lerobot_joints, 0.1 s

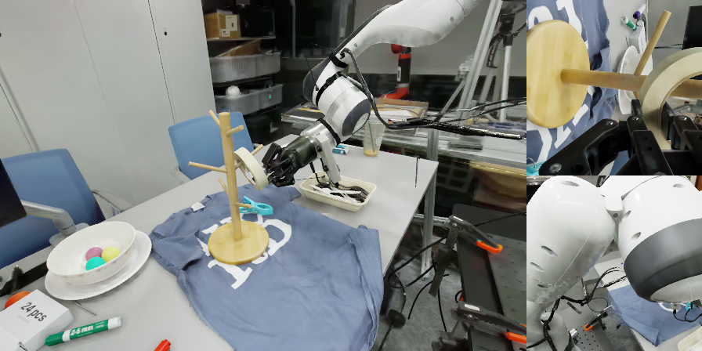R joints -54 47 40 -113 70 137 -54, 651 0 164, 49 79 -37, 20 32 93, 21. Camera 344 491 470, 46 -77 -45, -87 -50 -4
{"j1.pos": -53.8, "j2.pos": 47.2, "j3.pos": 39.8, "j4.pos": -113.3, "j5.pos": 70.0, "j6.pos": 137.3, "j7.pos": -54.5, "grip.pos": 24}

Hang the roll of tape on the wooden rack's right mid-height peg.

{"j1.pos": -54.0, "j2.pos": 46.8, "j3.pos": 39.9, "j4.pos": -113.6, "j5.pos": 70.0, "j6.pos": 137.3, "j7.pos": -54.3, "grip.pos": 6}
